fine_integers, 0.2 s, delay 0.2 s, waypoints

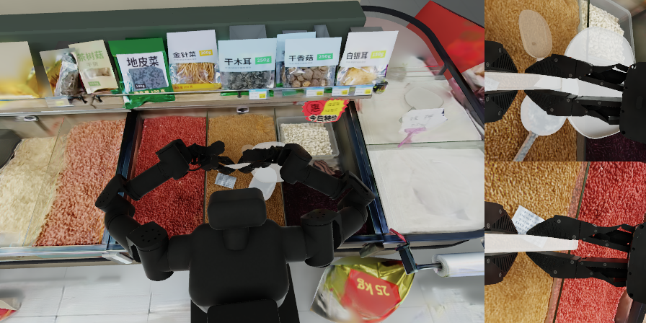R 444 -43 189, 24 57 -79, 95 4 31, 23. L 441 4 191, 15 -61 -78, -99 -4 -16, 22. Camera -195 -9 1281, 52 -3 -85, -8 -100 -1
44383,-4280,18871,-18276,-21065,-9120,2272,44086,390,19055,18806,-19067,8202,2212

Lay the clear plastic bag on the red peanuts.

44309,-4225,18809,-18246,-21039,-9197,5700,44143,295,18991,18842,-19188,8227,0
